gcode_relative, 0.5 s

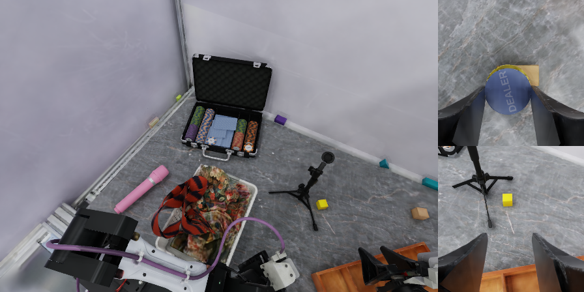R 350 -260 178, 80 57 -19, 57 -82 -1, 50. L 190 -69 49, 65 -41 -65, -56 -83 -3, 48. Camera 65 -2 786, 48 29 -83, 52 -86 0

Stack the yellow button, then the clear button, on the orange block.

T1 G91 G1 X0.0 Y0.0 Z0.0 A0.0 B0.0 C0.0 S50.3
T2 G91 G1 X0.5 Y0.1 Z-10.5 A0.1 B0.1 C0.1 S3.8
